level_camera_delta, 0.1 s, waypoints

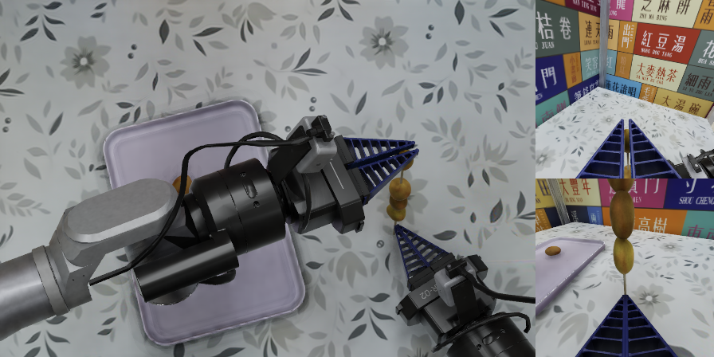R 171 1099 220, -52 20 83, 85 0 53, 2. L 148 876 263, 93 6 37, 37 -15 -91, 8. Camera 1151, 0 97 26, 100 0 0

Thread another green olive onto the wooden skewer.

R499498500500500501498 L499514497498500502499
